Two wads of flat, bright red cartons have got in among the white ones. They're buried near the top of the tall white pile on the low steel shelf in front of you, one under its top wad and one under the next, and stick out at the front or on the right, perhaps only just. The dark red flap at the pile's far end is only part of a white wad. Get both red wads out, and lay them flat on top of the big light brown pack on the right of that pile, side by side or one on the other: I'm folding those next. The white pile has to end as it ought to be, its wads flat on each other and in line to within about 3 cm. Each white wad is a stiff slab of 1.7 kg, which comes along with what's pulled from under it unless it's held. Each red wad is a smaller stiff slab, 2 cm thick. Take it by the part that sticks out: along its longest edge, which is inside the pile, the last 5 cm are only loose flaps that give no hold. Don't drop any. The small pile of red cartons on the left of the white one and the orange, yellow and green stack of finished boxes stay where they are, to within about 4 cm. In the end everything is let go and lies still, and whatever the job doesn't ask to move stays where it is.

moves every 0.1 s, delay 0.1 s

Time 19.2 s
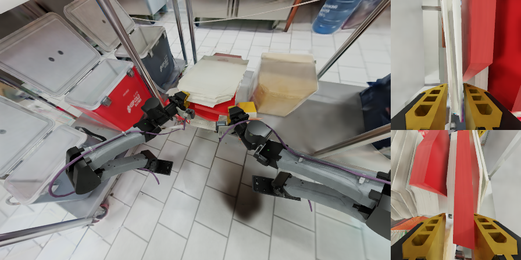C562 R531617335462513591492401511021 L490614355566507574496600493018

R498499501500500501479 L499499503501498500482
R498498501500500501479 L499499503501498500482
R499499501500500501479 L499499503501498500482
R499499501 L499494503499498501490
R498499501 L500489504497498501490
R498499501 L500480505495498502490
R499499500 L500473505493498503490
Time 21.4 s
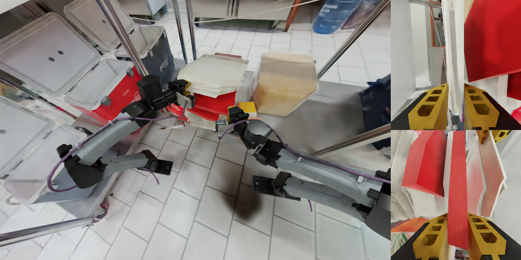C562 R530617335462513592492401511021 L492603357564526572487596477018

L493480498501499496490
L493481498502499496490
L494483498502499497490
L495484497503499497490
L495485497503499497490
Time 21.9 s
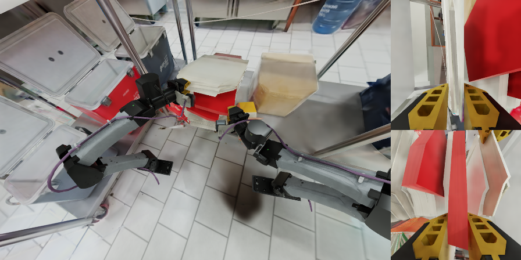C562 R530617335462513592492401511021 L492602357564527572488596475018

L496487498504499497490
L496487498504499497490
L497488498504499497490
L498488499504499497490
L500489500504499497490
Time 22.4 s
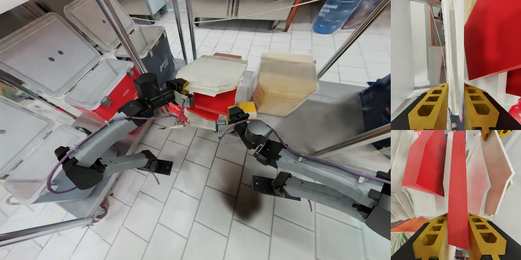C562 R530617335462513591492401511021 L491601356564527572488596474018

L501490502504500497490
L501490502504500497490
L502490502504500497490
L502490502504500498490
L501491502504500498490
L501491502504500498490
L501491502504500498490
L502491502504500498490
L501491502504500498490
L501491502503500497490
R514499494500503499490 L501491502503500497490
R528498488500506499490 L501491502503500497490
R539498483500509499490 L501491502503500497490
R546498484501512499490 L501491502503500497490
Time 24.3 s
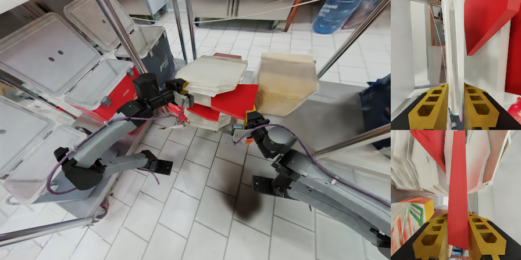C562 R553616326478517596492402516021 L490601356564527572488596474018

R555493503504520499490 L501491502503500498490
R553491506505518499490 L501491502503500497490
R551490509506516498490 L502491502503500497490
R543488513508510498490 L502491502503500497490
R536485518509504498490 L502491502503500497490
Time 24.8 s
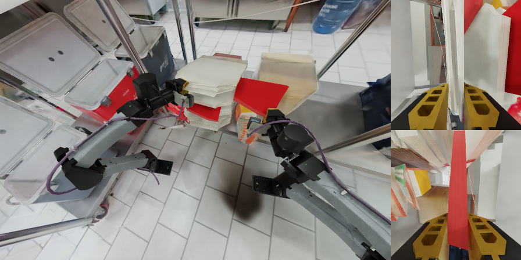C562 R574617328503519598496402519021 L490601356564527572488596474018

R531480522511501497490 L501491502503500497490
R527474526514498497490 L501491502503500497490
R523467529518495497490 L502491502503500497490
R522462531520494496490 L502491502504500498490
R523458531521494495490 L502491502504500498490
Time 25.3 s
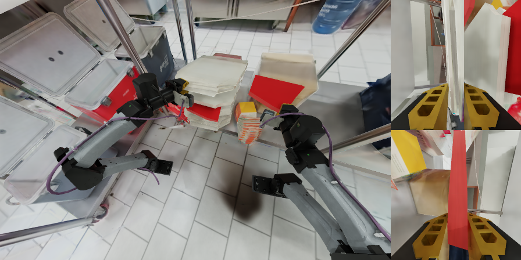C562 R591622335512523596499403524021 L490601356564527572488596474018

R523450531524494493490 L502491502504500497490
R523444532525494492490 L502491502503500497490
R523441535526495491490 L502491502503500497490
R523439537526495490490 L502491502503500497490
R524441537526496489490 L502491502503500497490
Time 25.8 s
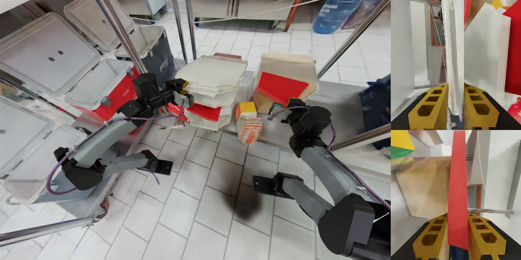C562 R604625347512523597503403523021 L490601356564527572488596474018

R524447537523496489490 L502491502503500497490
R523453537521497489490 L502491502504500497490
R522457538520497489490 L501491502504500498490
R521461538518497489490 L502491502504500498490
R520463534517497489490 L502491502503500497490
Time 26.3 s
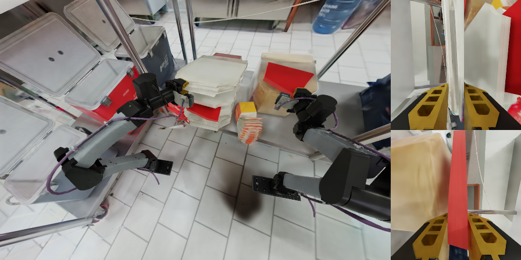C562 R615626362510518598504402518021 L490601356564527572488596474018

R517464530517498489490 L501491502503500497490
R514464525516498489490 L501491502503500497490
R510464521516498489490 L502491502504500497490
R509466517515498489490 L502491502503500497490
R509467515514498489490 L502491502503500497490
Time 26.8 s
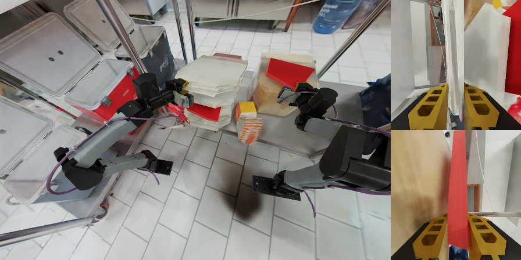C562 R621627371509517598504401517021 L490601356564527572488596474018

R508467514514499489490 L501490502503500497490
R508468513514499489490 L501491502504500497490
R507470513513499489490 L501491502504500497490
R508472513512499490490 L502491502504500497490
R508474513512499490490 L501490502503500497490
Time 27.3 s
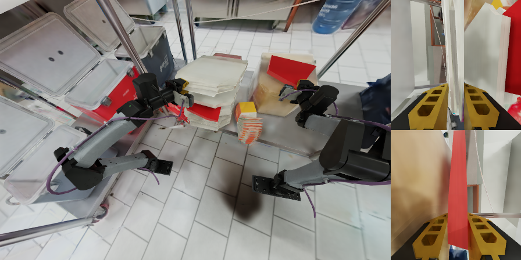C562 R623626374509515598503401515021 L490601356564527572488596474018

R506475510511499490490 L502491502503500497490
R505476507511500490490 L502490502504500497490
R503478506510500491490 L501490502504500497490
R503478505510500491490 L502491502504500497490
R503478505510500491490 L502490502503500497490
R503477505510500491490 L501490502503500497490
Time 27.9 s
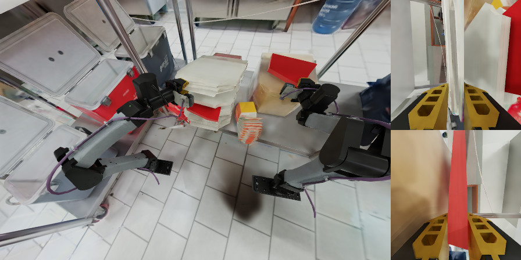C562 R624625376509514599502401514021 L490601356564527572488596474018

R503478505510500491490 L502490502503500497490
R502479503509500493490 L501490502504500497490
R501480501508500494490 L501490502504500497490
R500480500508500496490 L502490502504500497490
R500482500507500497490 L502490502504500497490
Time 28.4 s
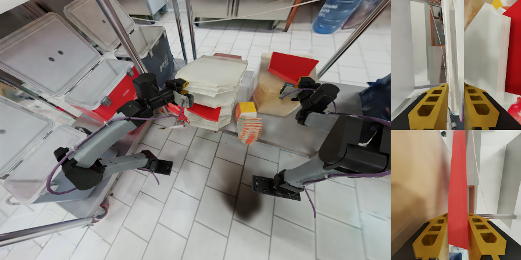C562 R624623377509510599497401510021 L490601356564527572488596474018

R500486500505500498490 L501490502503500497490
R500491500503500499490 L501490502503500497490
R500496499 L501490502504500497490
L502490501504500497490
L502490501504500497490
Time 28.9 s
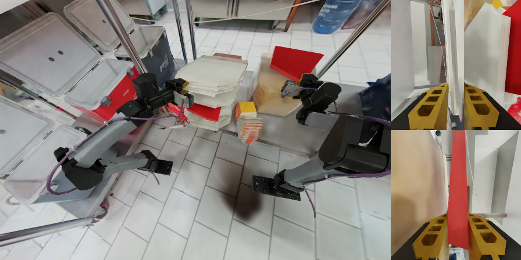C562 R624619377509504600494400504021 L490601356564527572488596474018

L502490501504500497490
L502490501504500497490
L502490501504500497490
L502490501504500497490
L502490501503500497490
L501490502503500497490
L501490502504500497490
L502490501504500497490
R500510500495500501490 L501490502504500497490
R500518500491500502490 L501490502503500497490
R500526500488500502490 L501490502504500497490
R500530501486500502490 L502490502504500497490
R500521502482500501514 L502490501504500497490
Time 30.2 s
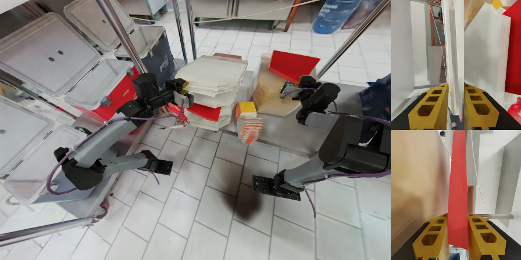C562 R624624377509512599496401513021 L490601356564527572488596474018

R500513503479500501510 L501490502503500497490
R500513503473500503520 L501490502503500497490
R499524501467500505510 L502490502504500497490
R499536499462501506516 L502490502504500497490
R497546497458501507510 L501490501504500497490
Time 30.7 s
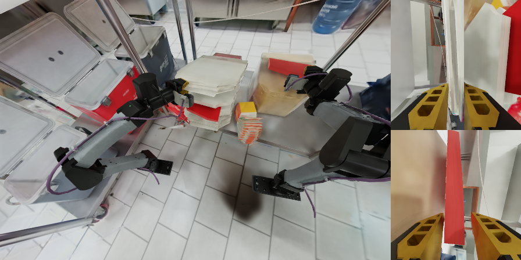C562 R626615382508526596495404526046 L490601356564527572488596474018

R495553486463501506505 L501490502504500497490
R493560477469501505500 L501490501504500497490
R493568476473501505500 L502490501503500497490
R492558465478501504500 L502490501503500497490
R491544454483501503500 L501490502504500497490
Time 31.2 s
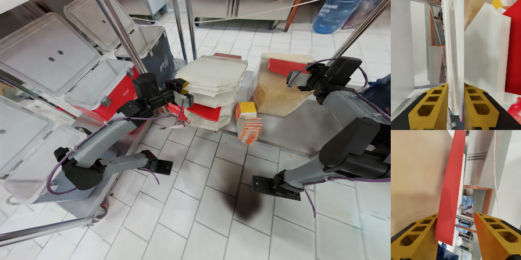C562 R626617380507543590497410543052 L490601356564527572488596474018

R485530446487501502512 L501490502504500497490
R481520446491500502512 L501490501504500497490
R479519450493500502506 L501490501504500497490
R472532457492499503500 L501490502504500497490
R465544464490499504500 L501490502503500497490
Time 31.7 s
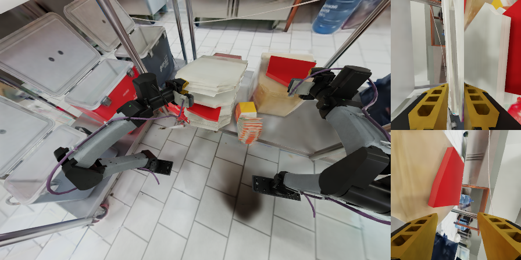C562 R620611362509538592495408538063 L490601356564527572488596474018

R462548468490499505500 L501490502504500497490
R458546471490499505500 L502490502504500497490
R460543471491501505500 L501490502504500497490
R463542472492502505500 L501490501504500497490
R464544472491503504500 L502490501503500497490
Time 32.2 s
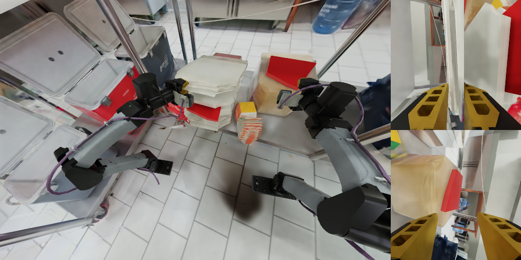C562 R604613353504533594493406533063 L490601356564527572488596474018

R466545472491504504500 L501490502503500497490
R467545473490504503500 L501490502504500497490
R469545473490505503500 L502490501504500497490
R471546473490505502500 L501490501504500497490
R472547473490506501500 L501490502503500497490
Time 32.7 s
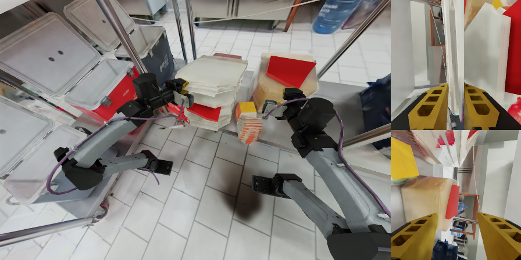C562 R585614342498525597494403525063 L490601356564527572488596474018

R473548473490506500500 L501490502504500497490
R474546474490507499500 L502490501504500497490
R477545475490508498500 L501490501504500497490
R478544475491509497500 L501490501503500497490
R479544475492509495500 L501490502503500497490
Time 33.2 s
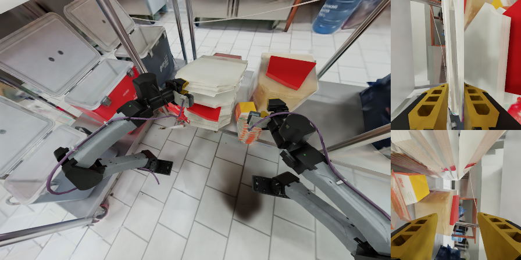C562 R567615332493520598497402520063 L490601356564527572488596474018

R480544475492509494500 L501490502503500497490
R482541476493510493500 L502490501504500497490
R482539477495511492500 L502490501504500497490
R481539477495511491500 L501490502504500497490
R480541479496511489500 L501490502503500497490
